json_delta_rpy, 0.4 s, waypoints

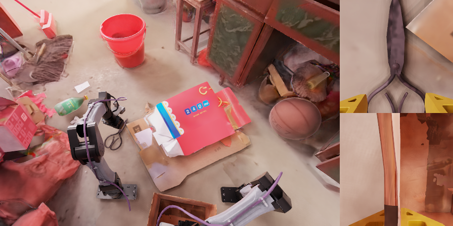R -164 -7 168, 1 20 -98, 99 -15 -2, 3. L 347 365 81, 9 -5 -99, -35 -94 2, 44. Camera -115 21 966, 53 3 -85, 3 -100 -2

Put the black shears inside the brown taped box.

{"right": {"position": {"x": 1.2, "y": -2.2, "z": 0.0}, "rotation": {"roll": -1.0, "pitch": -0.3, "yaw": -0.2}, "grip": 0.00}, "left": {"position": {"x": -2.9, "y": 2.0, "z": -47.5}, "rotation": {"roll": 1.8, "pitch": 3.1, "yaw": 1.0}}}
